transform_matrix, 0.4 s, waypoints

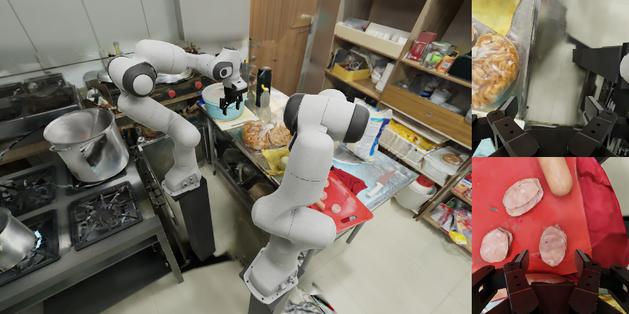R 454 -160 79, 0 0 -100, -83 56 0, 58. L 330 335 314, -1 0 -100, -100 0 1, 85. Camera -389 -502 976, 49 55 -67, 74 -67 0
right matrix: -0.555 -0.832 0.000 0.454 -0.832 0.555 -0.002 -0.160 0.002 -0.001 -1.000 0.079; gripper: 0.058
left matrix: 0.000 -1.000 -0.010 0.330 -1.000 0.000 -0.005 0.335 0.005 0.010 -1.000 0.314; gripper: 0.085

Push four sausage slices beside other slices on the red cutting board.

right matrix: 0.101 -0.995 -0.004 0.448 -0.995 -0.101 -0.006 -0.195 0.005 0.004 -1.000 0.080
